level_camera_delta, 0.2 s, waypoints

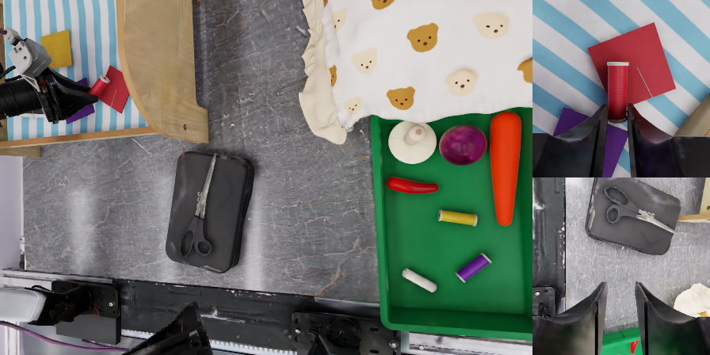R -233 412 -199, -60 76 24, -11 -37 92, 30. L -549 555 170, 58 71 41, 64 -8 -77, 19. Camera 675, -29 96 0, 96 29 0

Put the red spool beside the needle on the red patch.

R500500500500500500499 L500505501503499503487
